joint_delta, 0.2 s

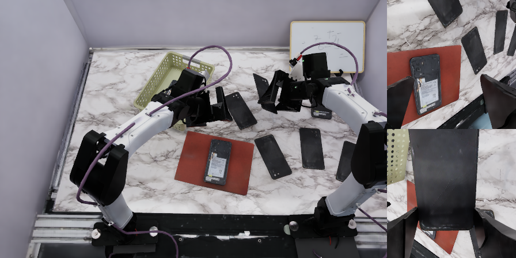R joints 5 96 68 -27 -27 24, 384 -183 134, 48 49 -73, -1 -82 -57, 75. L joints -35 96 71 -22 17 -38, 320 9 148, 37 -60 -71, -18 -79 58, 92. Camera -155 76 940, 49 0 -87, -3 -100 -2

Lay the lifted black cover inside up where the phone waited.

R486551538488577411486 L427487447476381510501
